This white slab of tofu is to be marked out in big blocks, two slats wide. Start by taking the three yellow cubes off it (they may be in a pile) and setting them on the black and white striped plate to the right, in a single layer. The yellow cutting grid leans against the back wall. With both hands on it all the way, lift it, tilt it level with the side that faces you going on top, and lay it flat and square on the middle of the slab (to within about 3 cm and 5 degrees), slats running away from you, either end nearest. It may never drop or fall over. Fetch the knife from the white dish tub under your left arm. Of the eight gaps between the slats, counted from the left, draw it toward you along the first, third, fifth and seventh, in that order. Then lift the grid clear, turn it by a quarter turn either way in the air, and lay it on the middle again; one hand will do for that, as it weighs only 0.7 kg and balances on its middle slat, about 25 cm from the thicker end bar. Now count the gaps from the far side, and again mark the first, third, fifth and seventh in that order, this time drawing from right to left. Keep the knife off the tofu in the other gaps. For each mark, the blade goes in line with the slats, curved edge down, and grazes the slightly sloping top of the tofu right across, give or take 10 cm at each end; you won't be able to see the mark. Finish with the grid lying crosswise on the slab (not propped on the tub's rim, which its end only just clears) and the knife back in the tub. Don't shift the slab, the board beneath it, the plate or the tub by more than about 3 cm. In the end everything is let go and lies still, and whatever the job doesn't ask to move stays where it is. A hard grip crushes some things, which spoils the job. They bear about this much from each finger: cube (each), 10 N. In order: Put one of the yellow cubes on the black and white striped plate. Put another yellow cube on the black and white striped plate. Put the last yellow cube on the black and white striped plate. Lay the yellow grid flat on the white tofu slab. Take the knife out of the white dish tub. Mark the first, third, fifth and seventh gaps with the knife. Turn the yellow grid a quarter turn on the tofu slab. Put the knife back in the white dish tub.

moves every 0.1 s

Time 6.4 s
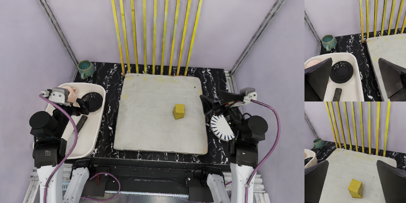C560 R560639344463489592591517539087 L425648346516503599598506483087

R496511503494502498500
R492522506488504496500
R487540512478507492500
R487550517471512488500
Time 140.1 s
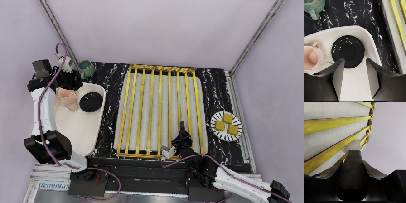C560 R539710328465535587490406533033 L405681383530563572594492468043

R514503477498511498490
R514503478498511498490
R513503480498510499490
R512502482498510500490
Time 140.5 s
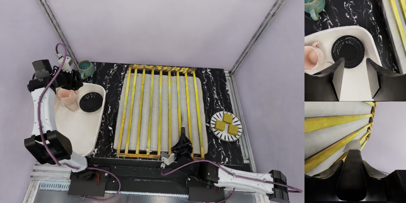C560 R539711321468536588488407534033 L405681383530563572594492468043

R511502484498510500490
R509502485498509500490
R508502486498508501490
R506501487498507503490
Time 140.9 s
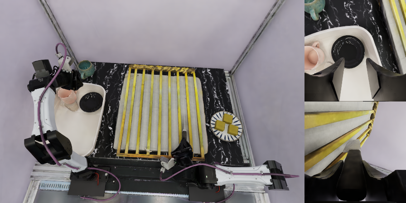C560 R541711315473537589484407534033 L405681383530563572594492468043

R504500488497506505490
R502500488497506506490
R500499488497505507490
R498499488497505507490
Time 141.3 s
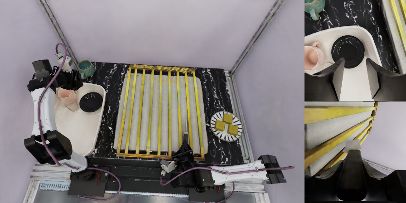C560 R542712312475538589482408534033 L405681383530563572594492468043

R496498487497504508490
R495498487496504509490
R493497486496504510490
R492497486496504511490
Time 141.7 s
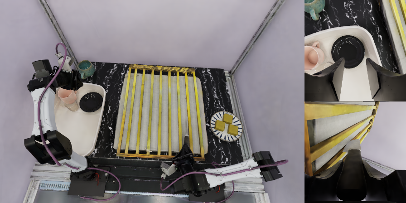C560 R543712309477538590479408534033 L405681383530563572594492468043

R491497485496504511490
R491497485496504511490
R490497484495504511490
R490497483495504511490
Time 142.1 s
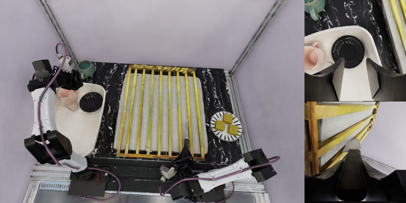C560 R542712305478539590478409534033 L405681383530563572594492468043

R490498481495504511490
R490498479495503511490
R489498477495503511490
R488498476495503511490
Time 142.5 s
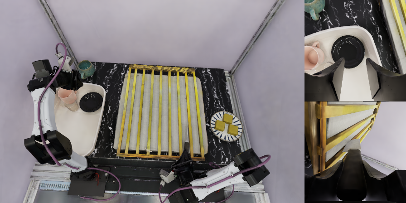C560 R542712300479539590478409535033 L405681383530563572594492468043

R487498473495504511490
R486498470495504511490
R486497472495503511490
R487497475496503510490
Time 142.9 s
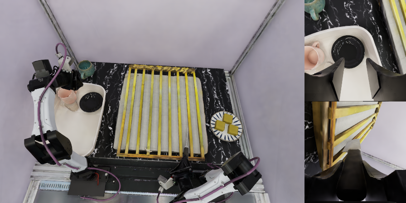C560 R540711294480540589479409536033 L405681383530563572594492468043

R489498483496502510490
R489499488497502509490
R489499492497501509490
R488499493497500508490
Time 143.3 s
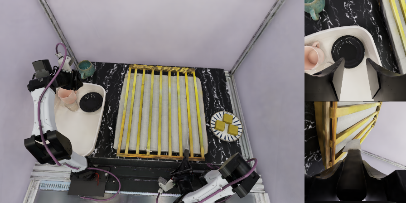C560 R540711292481540590482409537033 L405681383530563572594492468043

R488499493497500507490
R488500493497500507490
R489500493498500507490
R490501495498499506490
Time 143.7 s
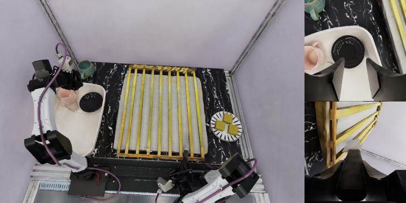C560 R539710291481541589484409538033 L405681383530563572594492468043

R492502496499499505490
R493502497499498505490
R494502498499498504490
R495501498499498503490
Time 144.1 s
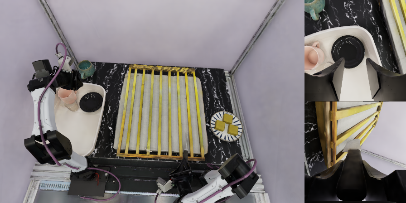C560 R539710291481541589485409539033 L405681383530563572594492468043

R495501498500498503490
R495501499500498503490
R495501499500499503490
R496501499
R498501499
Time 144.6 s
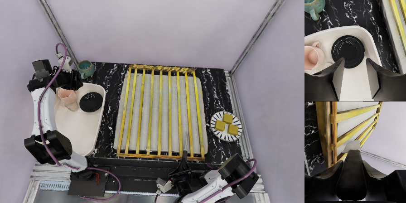C560 R538710290479540589486409538033 L405681383530563572594492468043

hold
hold
hold
hold
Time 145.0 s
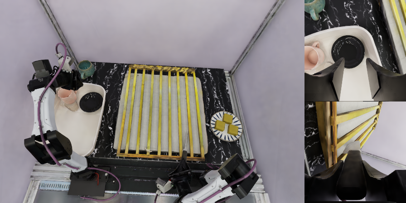C560 R537711290478540589487408538033 L405681383530563572594492468043

hold
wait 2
R502491505
R502482509
R503471518
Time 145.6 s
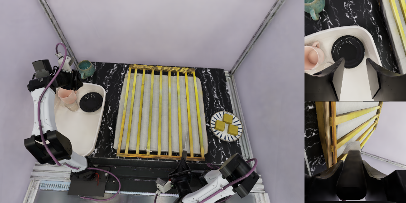C560 R537709290478541588490409540033 L405681383530563572594492468043

R504462527501499499490
R505459534504498497490
R507458539509495493490
R508457540513494488490
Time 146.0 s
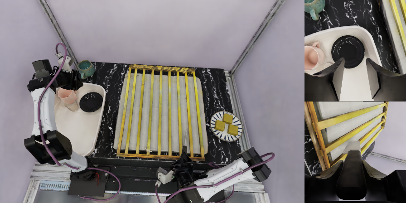C560 R537702297476547585505413550033 L405681383530563572594492468043

R508456539515493485490
R507456535516493484490
R506457533516493484490
R507459531515494485490
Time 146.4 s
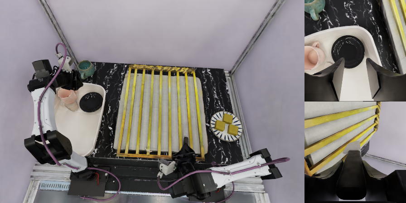C560 R538694305474545585503412548033 L405681383530563572594492468043

R508461531514495485490
R508462531513495486490 L512503502500499500500
R508464530512496486490 L524505503500498500500
R506468531510495486490 L543510504500496501500
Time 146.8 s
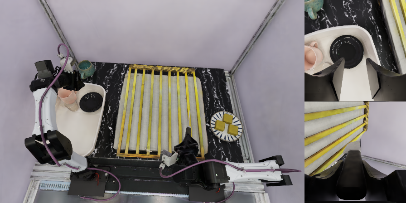C560 R540684313474540588503409542033 L409684383530565570594491469043

R504471531508495487490 L559508504501495501500
R503475537507494488490 L570505506504492502500
R500479541506493489490 L571503509505489502500
R499482546506492490490 L571506512506486501500
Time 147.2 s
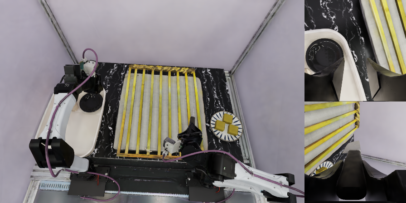C560 R543678323477537590504408539033 L430688382530566568594492467043

R495487549505490490490 L570507514505485501500
R496490554505490493490 L568509515505483501500
R498493558505491495490 L568509516505483501500
R514495555505498503490 L568515518504482501500
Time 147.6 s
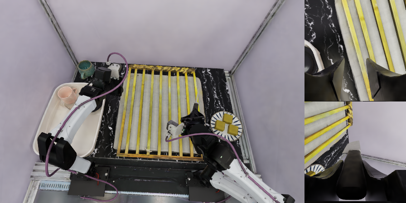C560 R549674341482536592505407537033 L460693382525566571596494471043

R527494549506504510490 L569517518503482501500
R540495533507511517490 L570509519505482500500
R548498520507516520490 L571504519507483499500
R552503510506519523490 L571504518507483499500
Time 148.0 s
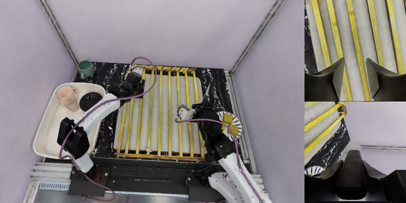C560 R564674352493530595527409531033 L486700383518567572598496479043

R556505506504522524490 L571507516506483500500
R556506505504523524490 L566510513504484501500
R554508505503523523490 L561513509502485502500
R545509504502519520490 L541520505501486503500
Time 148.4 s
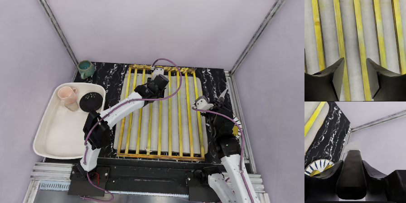C560 R582674352513526596556418515033 L512703386514564576599495486043

R538509504502515517490 L526526504501488504500
R525506503502510512490 L506528501501490505500
R517502503502506508490 L497523503501491504500
R508497502503502503490 L494512503502493503500
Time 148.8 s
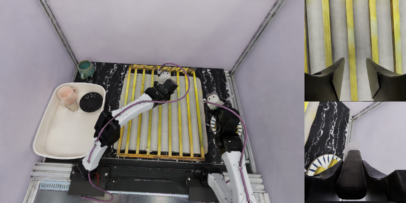C560 R591678353523529593569428506033 L517710386509565575600497491043

R505495501 L495506503503494502500
R504494501503499498490 L495506502503495502500
R503493501502499497490 L495507502502496503500
R504494501502499497490 L496506502502496503500
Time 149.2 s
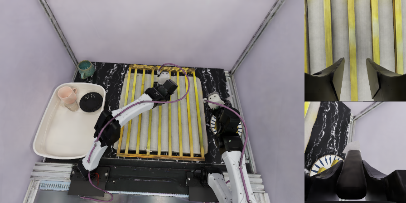C560 R591678353522529593571429505033 L516711386507565576600497493043

R504494501502499496490 L497503502502496502500
R504494501502499496490 L497503502502497502500
R502495500502499496490 L499504501
R501497500501499497490 L500503500
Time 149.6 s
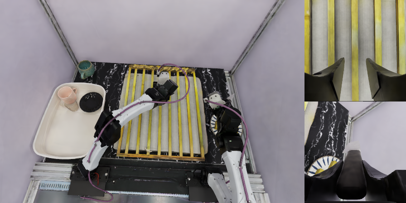C560 R592676353523527594569428504033 L516711387504563577600498496043

L501503499
L500503499
R500503499 L500503499
R500503499
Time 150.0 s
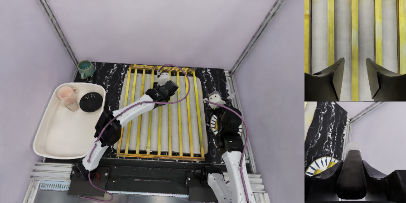C560 R592675353522526594568427504033 L516712387504563577600499496043

R500503499
R500503499
R500504499
R500504499
R500503499
R500504499
R500504500
R500504500
R500503500
R500502500
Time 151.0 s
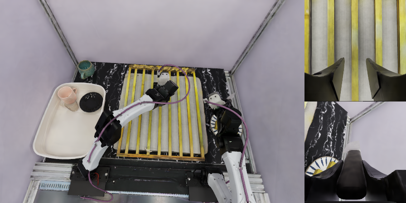C560 R592676353522526594568427504033 L516712387504563577600499496043

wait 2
R500502500 L500506501
L501513501
L501519501
L501521502
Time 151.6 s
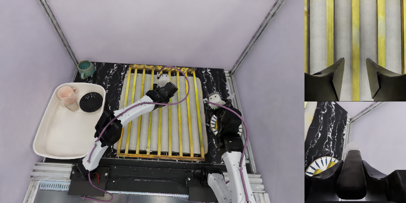C560 R592676353522526594568427504033 L515716386503564577600500496043

L503521503
L503521503500500498500
L503517504
L503513503
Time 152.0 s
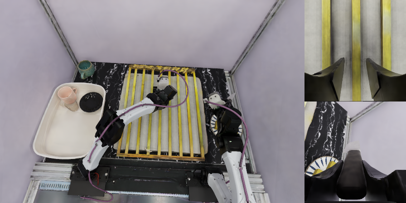C560 R592676353523526594568427504033 L515722386503564577600500496043

L503506503
L503503503
L502501503
L501501502
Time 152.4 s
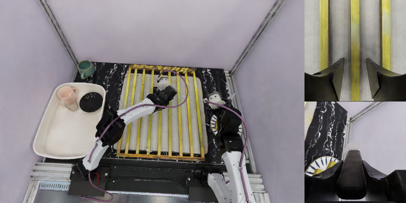C560 R592676353523526594568427504033 L516723387504564577600499496043

L501502501
L501502501
L501502501499500499460
L500502501499500500460
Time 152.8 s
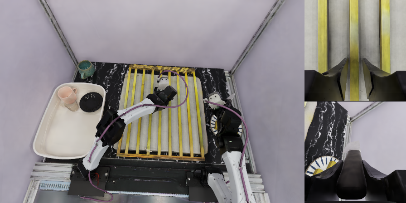C560 R592676353523527594568427504033 L516723387504564577600499496023

L500500501500500500471
L501500500500500500484
L501499500500500500484
L501499500500500500484
L499490502
L498480503
L497467504
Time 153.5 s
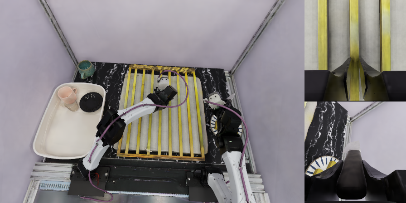C560 R592676353523527594568427504033 L516723387504565576600499496017

L496456504
L495445505
L493436507504500499490
L494437509506500498490
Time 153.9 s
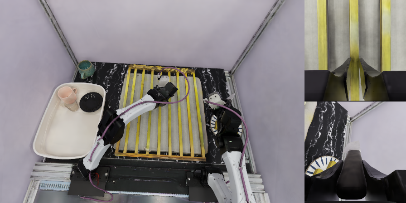C560 R592676353523527594568427504033 L515720386503570571600502495017

L495439511508499497490
L498445513510499496490
L500449514512498495490
L501451515513498495490
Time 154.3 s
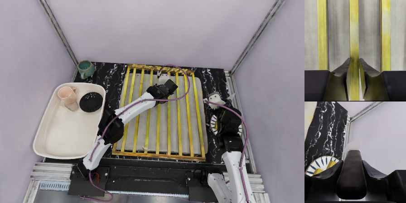C560 R592676353523527594568427504033 L514717385502573569600503494017

L502452515513498494490
L502452515513498494490
L502452515513498494490
L502453515513498494490
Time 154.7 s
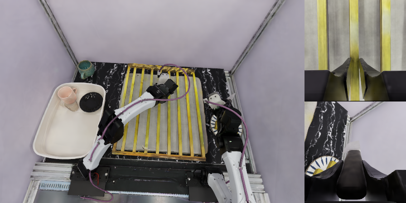C560 R592676353523527594568427504033 L514715386503572570600503494017

L500458513512498495490
L498465511510498496490
L498470508508498496490
L498474505506498496490
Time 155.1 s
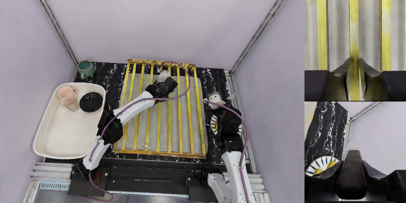C560 R592676353523527594568427504033 L514710388503568574600502495017

L500479503505499496490
L502487502503500497490
L504497500
L503506499
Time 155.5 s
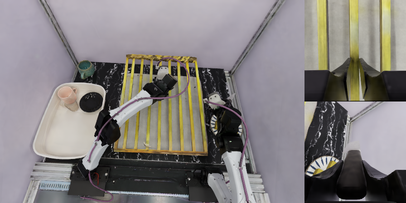C560 R592676353523527594568427504033 L514703389505563577600498496017

L503510498
L502511498497501501490
L502511498497501501490
R500490500502500500490 L502508499498505502490
R500480500505500500490 L502506500498509502490
R500464500508500500490 L502502502498515502490
R500447499512500500490 L502499503498520502490
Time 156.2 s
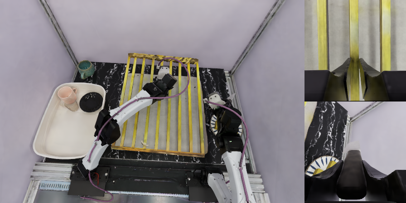C560 R592675353523526594568427504033 L514704390508564577599500490017

R500437499515500500490 L502494503499524501490
R500436499516500500490 L503487502500527500490
R500450499513500500490 L508483500501529498490
R500460499510500500490 L512483499502531497490
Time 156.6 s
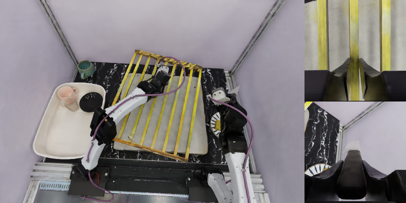C560 R592664353523518596568427498033 L512705392518567573596504473017

R500468499508500500490 L516487496502532497490
R500472499507500500490 L519492494502532497490
R500476499507500500490 L520495491501533497490
R500478499506500500490 L521495490501533497490
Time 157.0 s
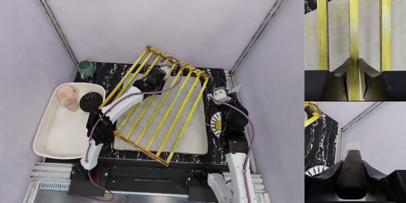C560 R592661353523516596568427496033 L513703392536567565586505449017

R500478499506500500490 L522493487501533496490
R500479499506500500490 L523490486501533496490
R500484499504500500490 L525490483501533495490
R500492500 L526489481501534495490
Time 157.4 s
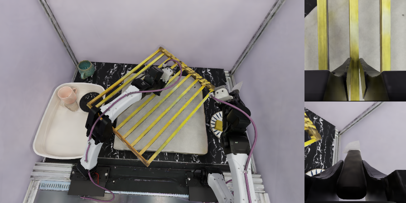C560 R592656353523512597568427493033 L516704390548568555571506430017

R500497500 L527489479501534495490
L529490477500535495490
L530490475499535495490
L531492473498535495490
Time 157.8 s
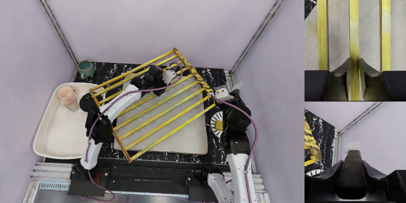C560 R592656353523511597568427493033 L520700386560567544552508415017

L532501471497535496490
L532513468495536497490
L532530465493536499490
L531541464491535501490
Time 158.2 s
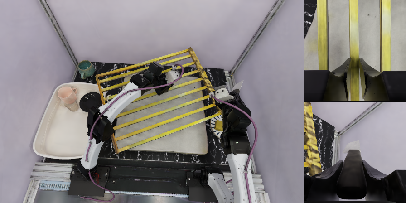C560 R592656353523511597568427492033 L525697383570564532532512406017

L530546462490534501490
L530544461490532500490
L529537462491529497490
L527530463491527496490
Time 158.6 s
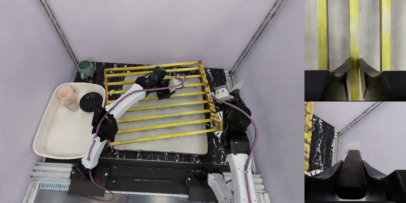C560 R592656353523511597568427492033 L528706379570569518513512402017

L525524467491523495490
L522524470490520495490
L518522473489517495490
L516520474488514495490
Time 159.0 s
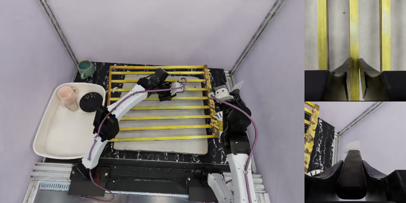C560 R592656353523511597568427492033 L530708377571569513504514401017

L515516475488513495490
L515515475488512495490
L514515475488512495490
L514515475488512495490
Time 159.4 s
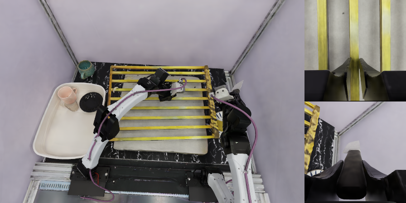C560 R592656353523511597568427492033 L531709377572569511503513401017

L514514476488512495490
L512510477489510495490
L510502480492509495490
L508494483494507494490
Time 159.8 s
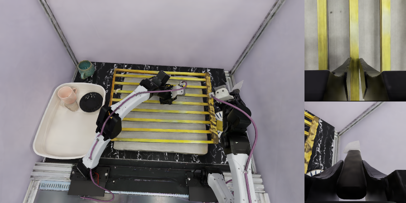C560 R592656353523511597568427492033 L532714373572570503498506400017

L507490487496506494490
L505491491497504495490
L503492494498503496490
L501494497
